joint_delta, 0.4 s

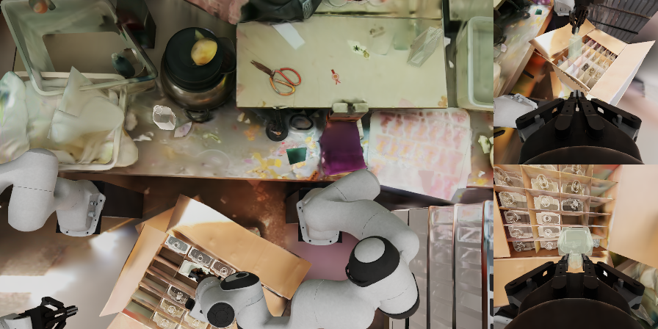R joints 34 -33 95 -140 27 145 -90, -258 -46 152, 19 25 -95, 41 86 31, 26. L joints -95 -78 -66 -145 -39 105 -100, -360 335 301, 13 -50 -85, -97 -26 0, 1. Camera -89 -187 1456, 17 1 -99, 4 -100 0

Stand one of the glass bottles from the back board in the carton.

R432456559574484427528474 L500500500500500500500499
